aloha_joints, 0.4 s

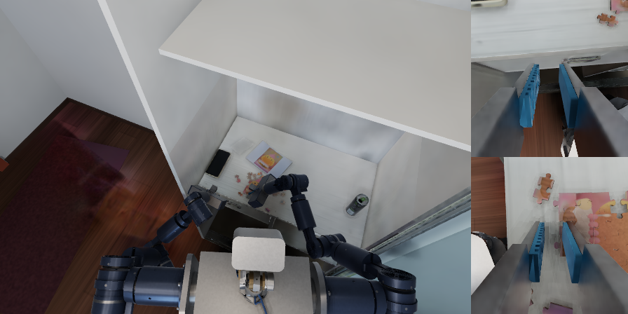R joints -60 110 83 -64 10 80 -49, 477 5 19, 16 46 -87, 90 -43 -6, 16. L joints -103 -96 145 -114 7 101 -28, 445 169 70, 43 -21 -88, -43 -90 1, 17. Camera -83 37 1326, 51 3 -86, 5 -100 -1
[-1.803, -1.681, 2.523, -1.983, 0.123, 1.767, -0.486, 0.18, -1.054, 1.925, 1.446, -1.115, 0.179, 1.395, -0.856, 0.17]

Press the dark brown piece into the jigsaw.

[-1.803, -1.681, 2.523, -1.983, 0.123, 1.767, -0.486, 0.17, -1.050, 1.996, 1.398, -1.120, 0.048, 1.339, -0.684, 0.17]
